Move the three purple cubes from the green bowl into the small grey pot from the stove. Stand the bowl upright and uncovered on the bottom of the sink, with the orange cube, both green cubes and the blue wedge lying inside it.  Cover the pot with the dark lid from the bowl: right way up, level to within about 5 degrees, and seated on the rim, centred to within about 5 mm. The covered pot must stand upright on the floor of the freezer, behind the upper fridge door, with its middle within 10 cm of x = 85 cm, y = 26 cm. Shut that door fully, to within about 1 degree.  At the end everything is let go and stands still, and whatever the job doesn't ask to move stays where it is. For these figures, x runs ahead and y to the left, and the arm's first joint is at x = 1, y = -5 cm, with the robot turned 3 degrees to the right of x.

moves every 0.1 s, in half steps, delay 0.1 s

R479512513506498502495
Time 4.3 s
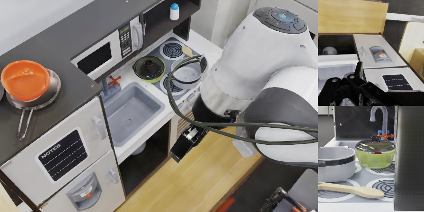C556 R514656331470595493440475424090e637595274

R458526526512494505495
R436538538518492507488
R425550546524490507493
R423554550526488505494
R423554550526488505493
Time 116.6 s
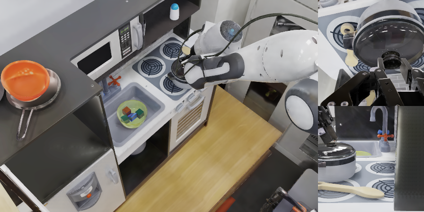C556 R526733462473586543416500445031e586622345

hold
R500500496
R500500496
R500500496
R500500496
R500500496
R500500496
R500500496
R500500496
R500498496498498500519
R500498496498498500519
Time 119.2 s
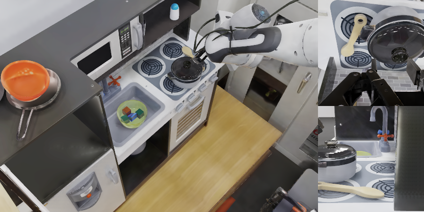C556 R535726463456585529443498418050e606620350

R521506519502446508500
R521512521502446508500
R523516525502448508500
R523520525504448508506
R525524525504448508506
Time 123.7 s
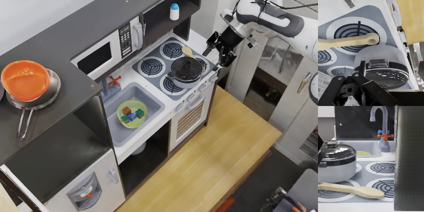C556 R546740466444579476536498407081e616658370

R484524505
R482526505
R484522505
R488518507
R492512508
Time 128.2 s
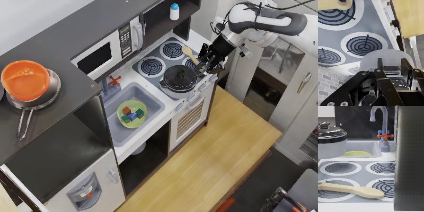C556 R535735449442578474539499408032e620640364

R482472425
R475470416
R482474435504500498490
R482474433
R482474429506500498490
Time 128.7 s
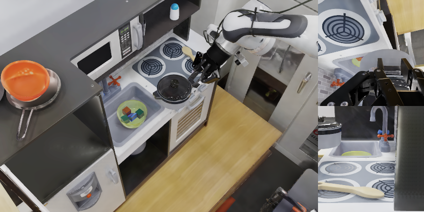C556 R529732436443578472542498409032e621630359

R477472421506500498490
R483476439506500498490
R484476435506500496490
R482474433506502498490
R476472423506502498490
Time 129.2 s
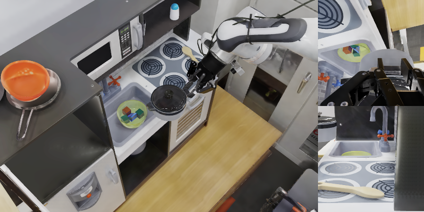C556 R524730422444577470544497410032e620623354

R483476441508502498490
R483476439508502498490
R482476435508502498490
R478474425508500498490
R485478443508500498490
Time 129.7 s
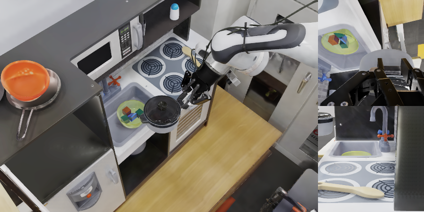C556 R518727409444577469545497411032e619616348

R483476441508500496490
R481476439508502498490
R476474431508502498490
R483476449508502498490
R481476447508502498490
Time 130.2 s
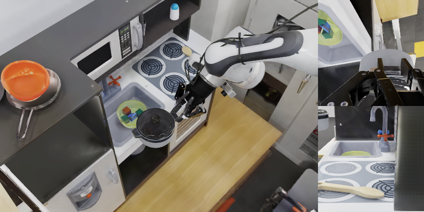C556 R512726394444576468547497412032e617611343

R477476445508502498490
R472474434508502498490
R479478451508502498490
R475478450510504499490
R469478450510506499490
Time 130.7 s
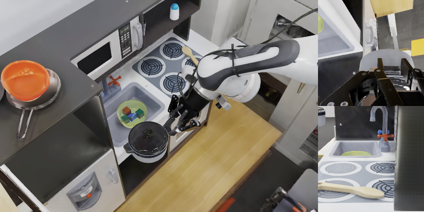C556 R506724380444576467548497412032e615606336

R459476442510506499490
R470478458510504499490
R464480458510508499490
R454480457508510498490
R443480449508512498490
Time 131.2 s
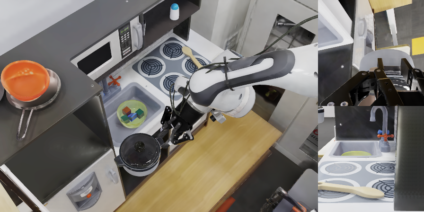C556 R501722369443576468546497411032e612603332

R431480444508514496490
R425480442508516496490
R440480461506514496490
R438480464506518498490
R434478468506522498490
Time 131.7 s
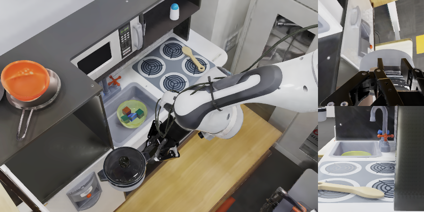C556 R490722357443577472542498409032e607602329

R437478474506520498490
R424478470504526498490
R412478471504532500490
R407480475504536500490
R405482485502538502490
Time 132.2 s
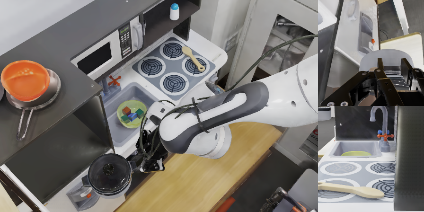C556 R480722349441579480531499405032e601602326

R406482497502540504490
R407480511500540506490
R411480517500540506490
R402480524500546506490
R392480528500552508490
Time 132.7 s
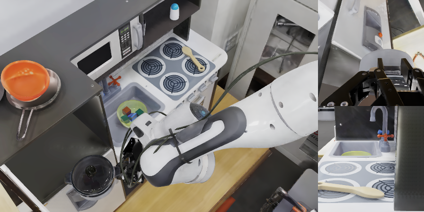C556 R469722346440580494510500400032e590604323

R384480531502554508490
R402478524502540508490
R404482529504538508490
R422480530504530508490
R418486539504534506490
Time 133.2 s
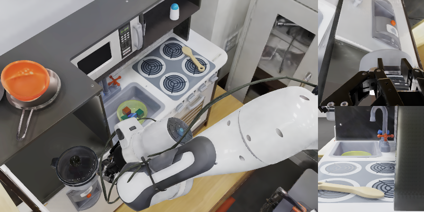C556 R457723349441580509483499401032e576607312

R426484534504528506490
R414488537506532506490
R420488525504524506490
R416490525504526506490
R416490525504526504490
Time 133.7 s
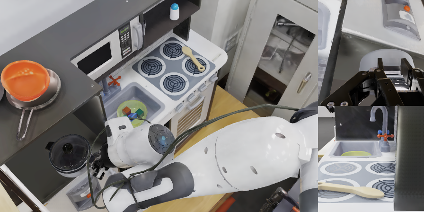C556 R449723355443579522464500407032e566611301

R418490527504526504490
R423488522504522504490
R427492516504518504490
R435494512504516502490
R441494511506512502490
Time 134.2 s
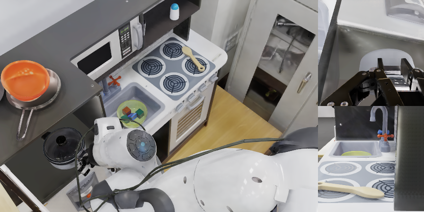C556 R442724359447579530450499413032e558618291

R450496505506508502490
R456498497506502502490
R462498494
R468500494
R472502494
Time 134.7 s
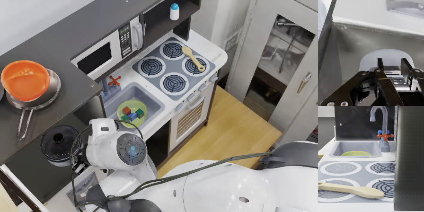C556 R439726361448579533446500416032e554623287

R472502492
R472502492
R472502492
R474502493
R474502493
R476502495
R482502495
R490502497
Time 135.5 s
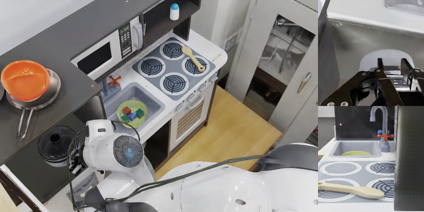C556 R436726361448578534446501416032e553624287

R496502498
hold
R504502498
R504500498
R504500498
R504500498
R504500498
R504500498
R504500498
R504500498
R504500498498500500518
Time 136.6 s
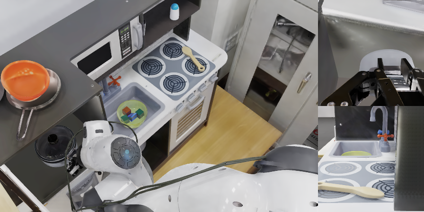C556 R435726361447578534447501415032e552625287

R504500498498500500518
R504500498498500500518
R504498498498500500511
R500494500
R500492502
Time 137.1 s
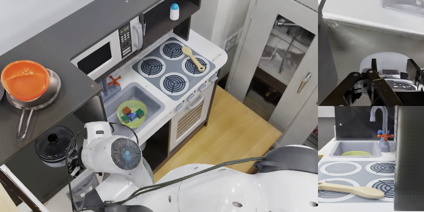C556 R435727360448578534447501415050e552625287

R512486493
R525480483
R540468470
R552456459498500498500
R561434445496502494507
R568416438495502490507
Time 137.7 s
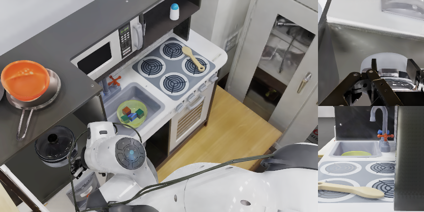C556 R439724358448579533447500416051e556621285

R572402428491504485513
R576394424487504485508
R561422443489504489506
R546454463490502493500
R529482484494502498500
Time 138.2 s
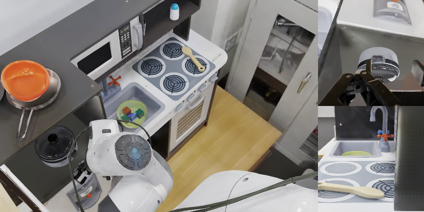C556 R448708347455584531446501416065e568610275

R518492497
R510492499
R504488496
R500486494
R498488494
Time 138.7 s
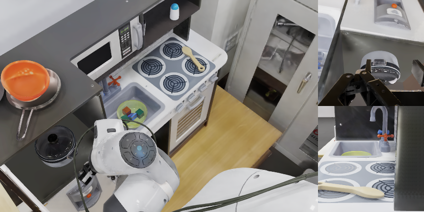C556 R451708346456585530445501417065e571608275

R500492496
hold
hold
hold
hold
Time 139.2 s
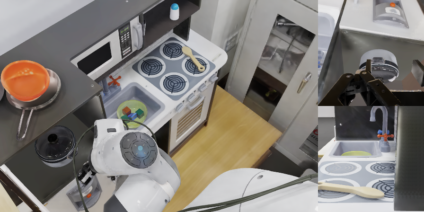C556 R451707346456585530445500417065e571608274

hold
hold
R505482480498496496486
R512462461495494490486
R520440439491492487471
R524422423489490485482
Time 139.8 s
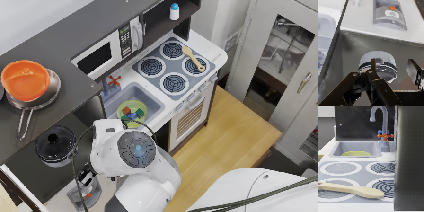C556 R452705343459587528446502416051e574606274

R525412415487490485466
R525406413485490483476
R513390411485488481472
R501374412483488479483
R483362421485490479484
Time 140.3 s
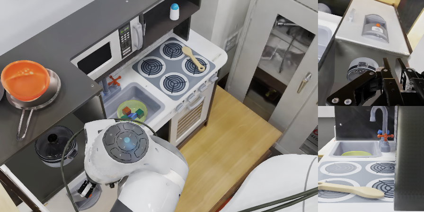C556 R459689326471594517453501412009e586599276

R470356432487490479491
R459364446491492481500
R451376451493492482500
R439402448495492484500
R429424446497490486500
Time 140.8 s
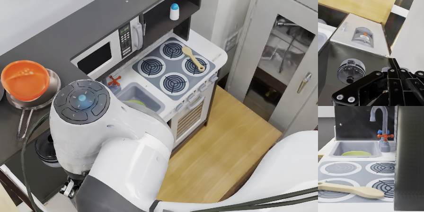C556 R458666317482598507456498410000e586599279

R414460433501490488500
R404486422503492488500
R414506435504492492500
R412518433504494492500
R410524427502496494500
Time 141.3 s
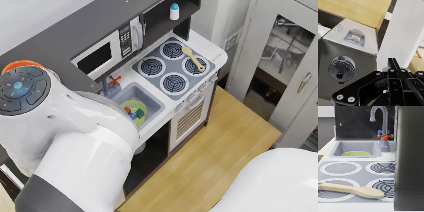C556 R450655307489599504459499409000e573606276

R412520425
R416528429498496496500
R420538433
R433558446
R444576457
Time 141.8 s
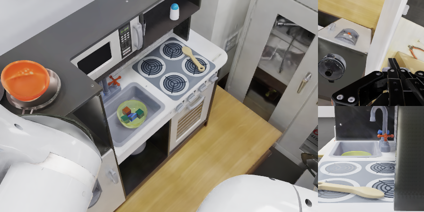C556 R441656298491599505459501409000e562615275

R460592468
R467596476
R479584487
R492572494496500504500
R506552500496498506500
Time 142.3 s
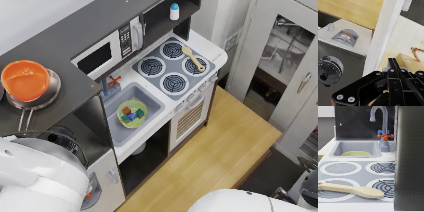C556 R438666297493600506459503409000e560618274

R518536507498498508500
R531524516499500510500
R541522520499500512500
R549524527501502516500
R552526533503504518500
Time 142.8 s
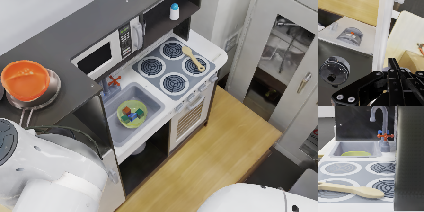C556 R442669304489599509455503411000e567612272

R556528541503506520500
R555530545505508522500
R541528526501506518500
R532526530501506520500
R524522539503506522500
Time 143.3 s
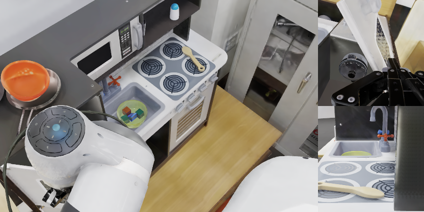C556 R452671318480597516449503414000e582601276

R512514529503504520500
R508512537505506520500
R501508544507508522500
R495506556509508523500
R491508560509508523500
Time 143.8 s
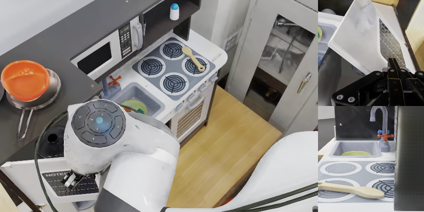C556 R456674329472593522444503418000e589597281

R483506559509508523500
R477502559511508523500
R473500555511508521500
R469498554511508519500
R465498552513508517500
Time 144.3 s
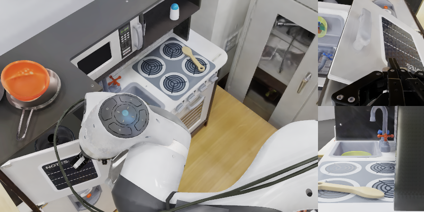C556 R457676340465590527439500421000e589597283

R461498552513508515500
R459500546513506515500
R458502542511506515500
R456504538511506515500
R458504534509506515500
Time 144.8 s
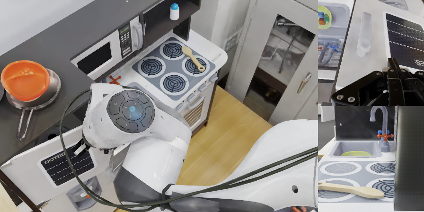C556 R455676348462586532436501423000e587598282

R458504530509506513500
R458504526509506513500
R459502522507504510500
R459498520506502508500
R459496518506502508500
